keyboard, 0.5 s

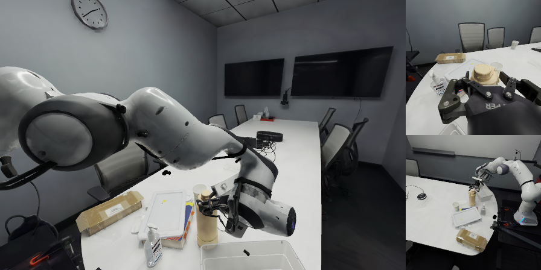R 3 436 577, -62 32 72, 76 2 65, 87. Camera 662, -1 28 96, 100 2 0

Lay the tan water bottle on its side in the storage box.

> a8 f6 w9
